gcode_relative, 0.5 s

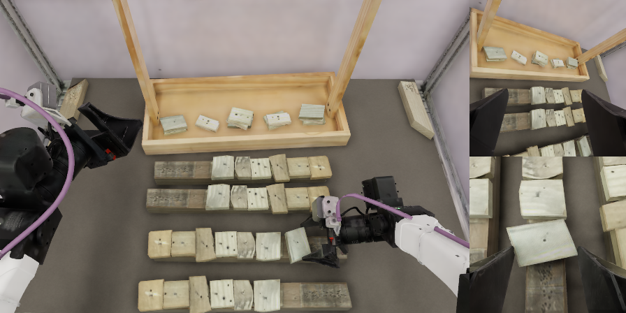R 228 -146 82, 3 90 -44, 100 -4 -2, 72. L 355 225 336, 93 -30 -20, -13 -81 57, 88. Camera -20 6 875, 51 1 -86, 1 -100 -1

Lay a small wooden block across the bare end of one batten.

T1 G91 G1 X0.2 Y6.6 Z-10.8 A0.3 B-0.5 C-6.4 S31.2
